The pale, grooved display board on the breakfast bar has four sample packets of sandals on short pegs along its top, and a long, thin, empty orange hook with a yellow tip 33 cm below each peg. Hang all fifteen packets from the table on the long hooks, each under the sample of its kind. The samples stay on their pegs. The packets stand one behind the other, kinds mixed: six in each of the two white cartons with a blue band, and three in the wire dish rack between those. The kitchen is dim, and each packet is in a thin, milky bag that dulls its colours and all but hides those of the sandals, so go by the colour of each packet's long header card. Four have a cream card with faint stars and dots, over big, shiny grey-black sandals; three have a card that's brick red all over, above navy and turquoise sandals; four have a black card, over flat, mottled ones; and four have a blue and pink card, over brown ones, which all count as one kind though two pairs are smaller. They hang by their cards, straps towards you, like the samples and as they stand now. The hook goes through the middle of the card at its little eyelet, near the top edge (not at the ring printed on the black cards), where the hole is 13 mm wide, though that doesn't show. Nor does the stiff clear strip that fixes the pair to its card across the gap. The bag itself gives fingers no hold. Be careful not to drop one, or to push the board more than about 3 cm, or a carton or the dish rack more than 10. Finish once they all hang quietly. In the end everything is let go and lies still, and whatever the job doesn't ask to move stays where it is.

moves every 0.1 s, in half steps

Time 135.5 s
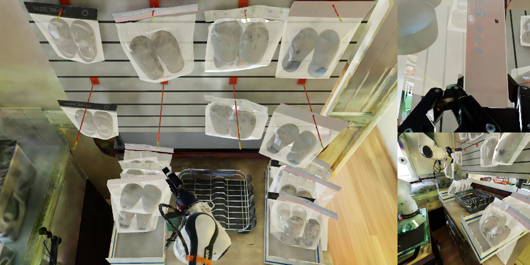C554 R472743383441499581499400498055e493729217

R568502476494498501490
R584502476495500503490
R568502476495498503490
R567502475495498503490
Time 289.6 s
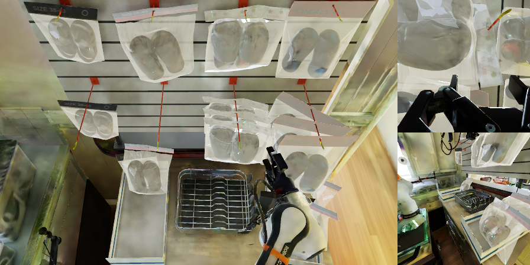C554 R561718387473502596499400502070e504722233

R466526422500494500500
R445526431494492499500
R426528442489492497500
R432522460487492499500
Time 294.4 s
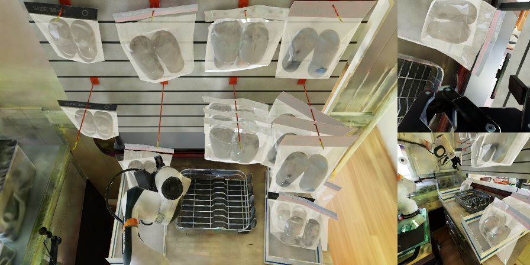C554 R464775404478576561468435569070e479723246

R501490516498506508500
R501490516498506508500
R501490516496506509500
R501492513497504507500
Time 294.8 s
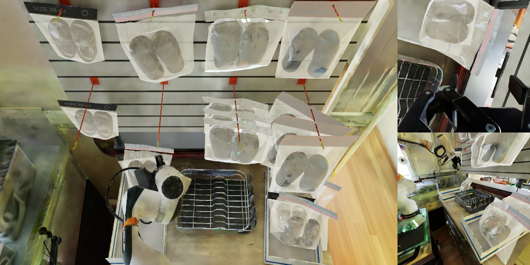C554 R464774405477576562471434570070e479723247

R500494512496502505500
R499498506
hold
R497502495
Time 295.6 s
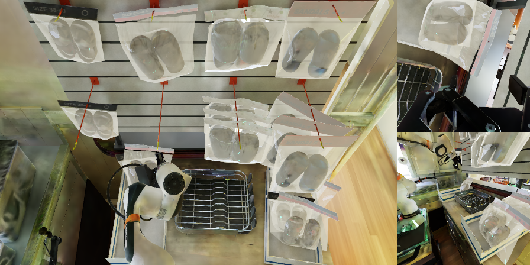C554 R463774406476576560472435571070e481723249

R502498496
R502498496
R502498496
R502498496503500501500e499500494
R499500498502498503500e502500496
R496500500503494508500e510498501
R490500504504490514500e518496506
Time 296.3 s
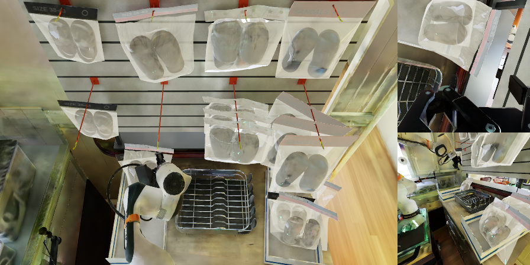C554 R463774406475576560473435571070e481723249

R484502505504484518500e526492512
R478504509506480525500e537490517
R474508514508476528500e546488528
R471512521510474531500e553488535
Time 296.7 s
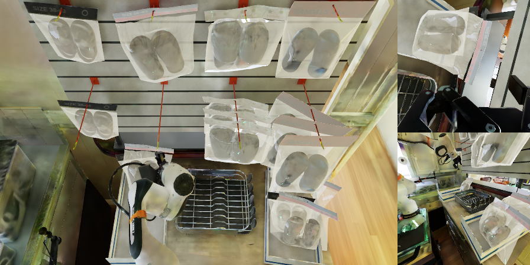C554 R461772407463571560476430567070e484722250

R469516526512474535500e557488542
R470520531515474535500e558490551
R471524537518476536500e558492558
R474528542520480535500e556494564
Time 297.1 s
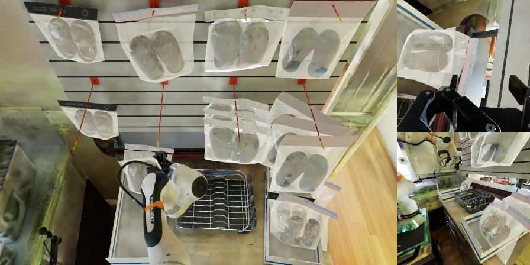C554 R458773409445559560482422560070e490721254

R479534549521484534500e554498572
R482540554523488533500e550502577
R486550561525492532500e545506583
R493560564524498527500e541510588
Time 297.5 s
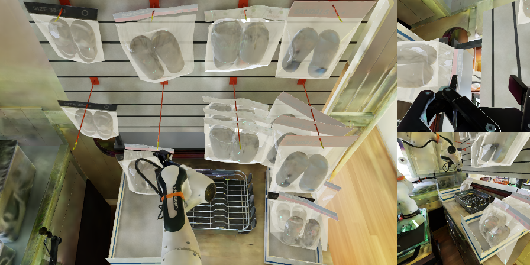C554 R456776415433541562493413550070e496721262

R499572567524504523500e533514590
R503582569523510518500e527518592
R506592567522514512500e518520590
R510602565520518509500e511524590
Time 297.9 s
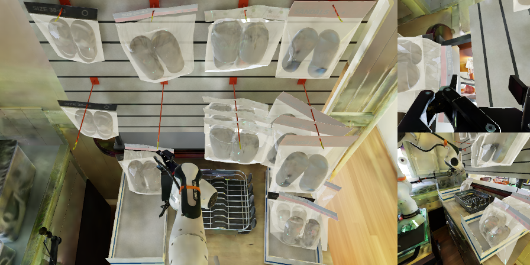C554 R457783423432525569506408539070e500722272

R515608561517520504500e505526587
R517614558515522498500e498528584
R520620554512524493500e493530580
R520622547510526489500e487530574
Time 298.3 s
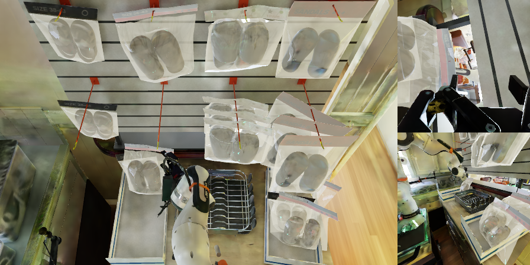C554 R461794431440516578513405529070e500725281

R520620539508526486500e484530569
R521618534506524482500e483530563
R519612526503522482500e481528557
R515604521500520481500e480526550
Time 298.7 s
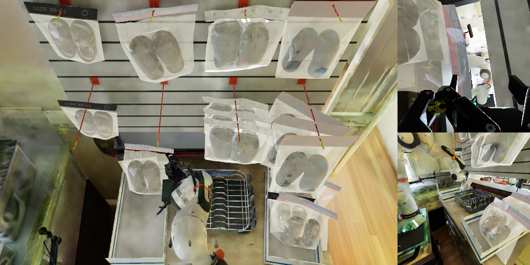C554 R465805436450513585512403522070e499728288

R512596516498516482500e480524543
R506586510497512483500e480520536
R503574505496510486500e483518529
R498562501494506487500e486514523
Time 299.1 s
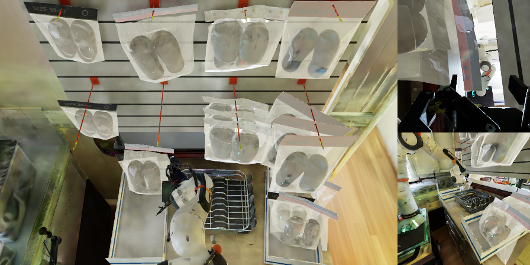C554 R467810438455514588510403520070e498729291

R496556498495504489500
R495552496494504490500
R495552496494504490500
R494554494494504490500
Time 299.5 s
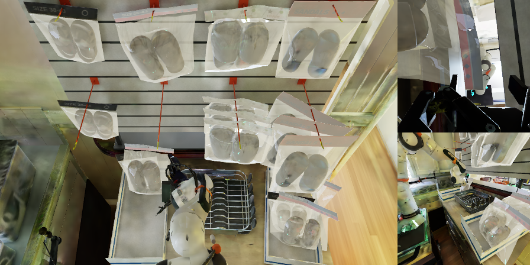C554 R467811438456514589509402520070e498730292

R494548494493502493500
R497536495494502494500
R502518496495502496500
R503504498
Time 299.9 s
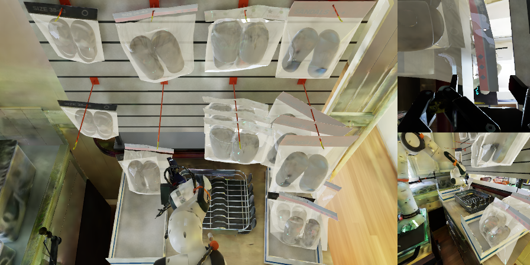C554 R466818437457518589506403522070e496731294

R503494501
R503492501
R500492500
R501496497
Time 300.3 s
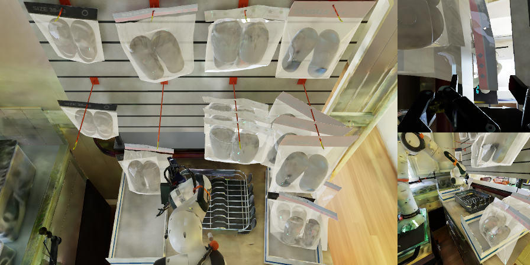C554 R466817438458518589505403523070e496731294

R500496496
R500498496
R500498496
R500498496
R500498496
R492496510507498496500
R484496524514496492500
R472494546524492485500
R464496567532490483500
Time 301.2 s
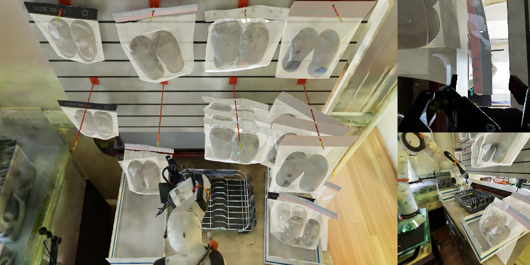C554 R464815440457515589500401517070e496732295

R473506562525492487500
R475516565518496491500
R475518565513496494500
R476512560511498495500
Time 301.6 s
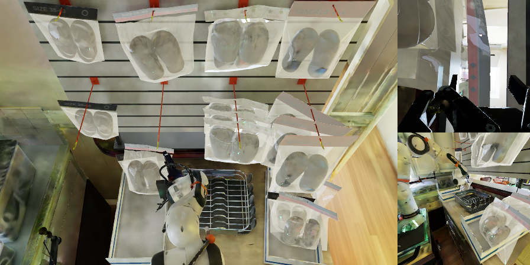C554 R460815446455510589495401509070e494735300

R477512557510498496500
R481512552508498497500
R485514547
R489516542
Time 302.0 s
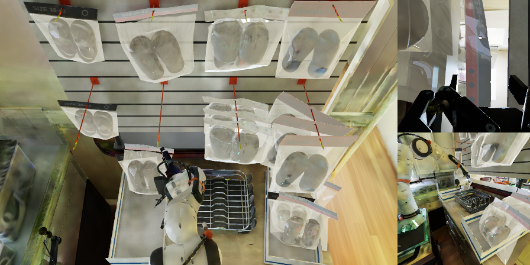C554 R458815452454508589495400507070e493738304

R492516536
R492516533
R491516531
R491518531
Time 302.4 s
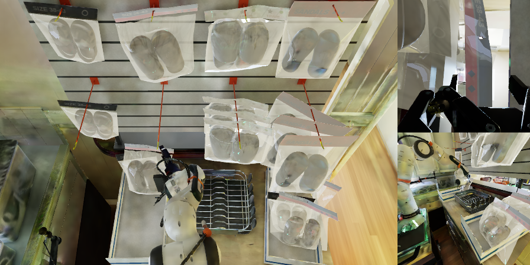C554 R456814454454507589495400505070e492740306

R490518530
R494518525
R497518521
R499518517
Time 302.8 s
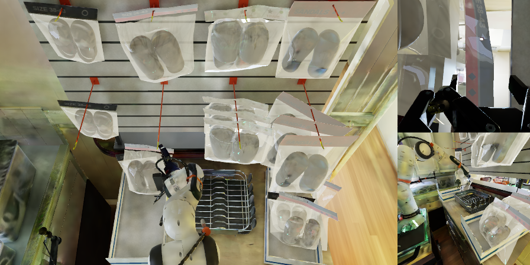C554 R456815456454507589494400505070e492741307

R501516516
R500516514
R500516514
R500516512
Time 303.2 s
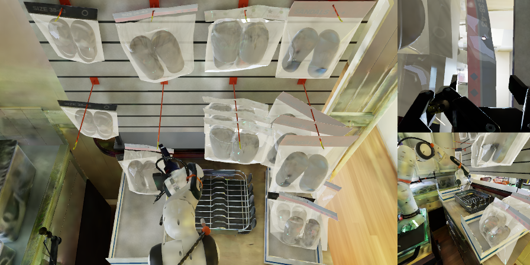C554 R456816457454507589494400505070e492742308

R499512510
R500506507
hold
R500496500
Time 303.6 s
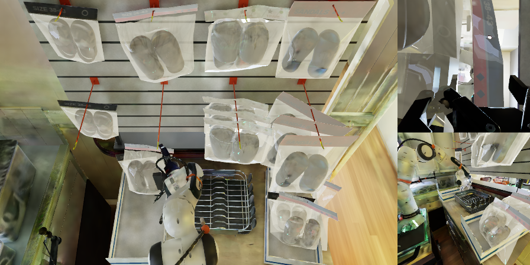C554 R455817458454508589494400505070e491743309

R501496497
R501498497
R500498496
R500498496
R500498496
R502498496
R502498496
R502498496
R500498496
R500498496
R500498496500500500460
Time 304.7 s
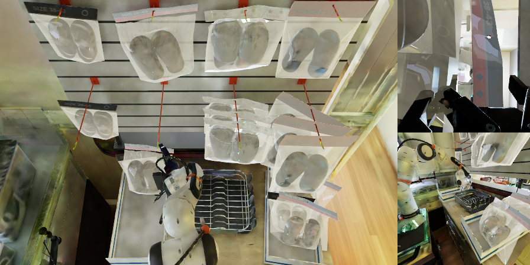C554 R455817458454507589494400505068e491743309

R500498496500500500460
R500498496500500500460
R500498496500500500460
R500498496500500500460
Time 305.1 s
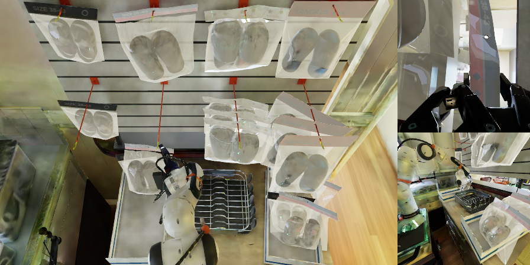C554 R456816458455507589494400505041e491743309

R500504496498500501460
R500504496498500501460
R501504497500500500460
R501504497
R499504498
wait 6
R499486491
